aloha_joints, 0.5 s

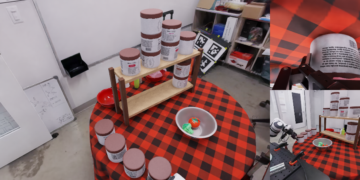R joints 109 81 -50 -122 46 157 78, 454 258 40, 49 -47 -73, 69 72 -1, 86. Camera 294 493 720, 59 -50 -63, -68 -73 -5
[1.895, 1.422, -0.879, -2.123, 0.800, 2.742, 1.361, 0.99]

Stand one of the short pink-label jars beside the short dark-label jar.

[1.894, 1.425, -0.877, -2.119, 0.796, 2.745, 1.361, 0.52]
